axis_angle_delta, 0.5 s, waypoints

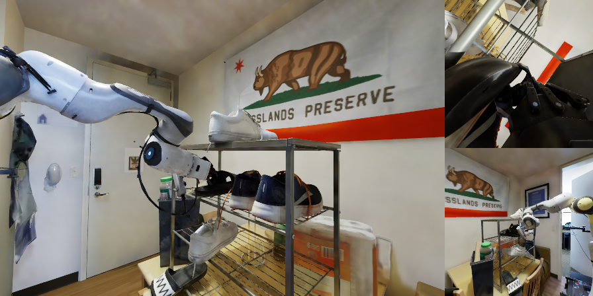R 755 94 502, 92 29 -26, 4 58 81, 6. Camera 264 -516 594, 65 76 3, 76 -65 2

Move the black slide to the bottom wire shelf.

position: -20.2 -2.3 3.6; rotation: -0.96 -0.13 0.24 19.2; gripper: 0.0
